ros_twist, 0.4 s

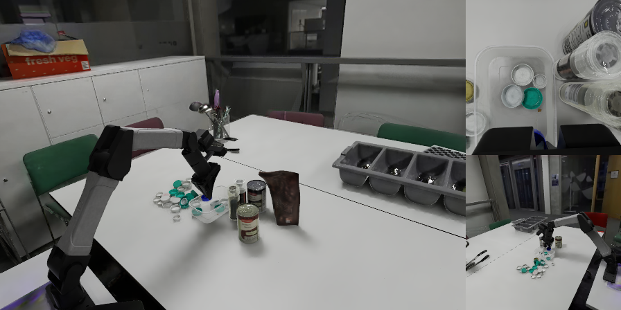R 489 14 94, 38 -17 -91, -1 -98 18, 2. Camera -49 -652 640, 65 64 -41, 68 -73 -6

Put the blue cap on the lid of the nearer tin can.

twist: {linear: {x: -0.001, y: -0.001, z: 0.000}, angular: {x: 0.00, y: 0.00, z: 0.00}}
gripper: {position: 0.000}
